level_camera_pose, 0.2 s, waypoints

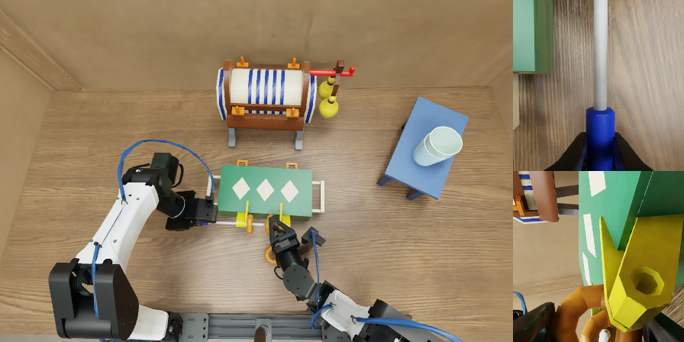R 20 761 110, -41 28 87, 9 96 -27, 54. L -188 777 125, 34 92 -19, -7 -18 -98, 16. Camera 869, -3 94 33, 100 3 0
R505690278459528587509596473054 L453694281534592481493482402016

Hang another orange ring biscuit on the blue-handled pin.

R505691277459530586512595472013 L453694281534592481493482402000
